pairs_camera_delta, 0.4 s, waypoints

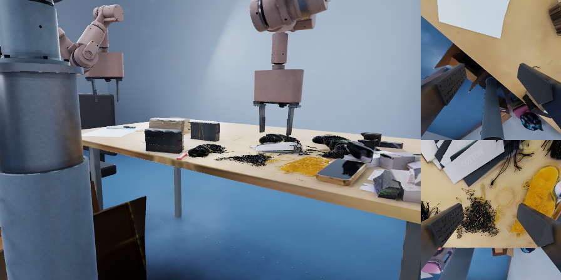R 203 -32 894, -1 98 17, 79 12 -60, 82. L -430 -172 1183, 1 98 20, 99 -3 10, 82. Camera 216, 0 -98 -18

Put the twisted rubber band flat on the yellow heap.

R: position x=+0 y=+4 z=+5 rotation rx=+0.8 ry=+0.1 rz=-0.7 grip=-18 | L: position x=+0 y=+0 z=+0 rotation rx=+0.0 ry=+0.0 rz=-0.1
